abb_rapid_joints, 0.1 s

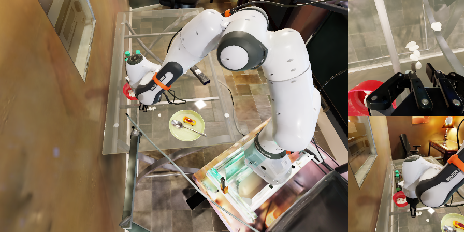R joints 25 35 7 -111 -7 146 -15, 529 324 23, -1 1 -100, -78 63 1, 27. Camera -49 527 898, 44 -29 -85, -56 -83 0
MoveAbsJ [24.7,35.1,6.5,-110.8,-6.8,145.7,-15.1], vmax, fine, tool0;
g_MoveTo 27.0;

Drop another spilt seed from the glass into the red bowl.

MoveAbsJ [24.7,35.6,6.7,-110.1,-7.6,145.6,-15.3], vmax, fine, tool0;
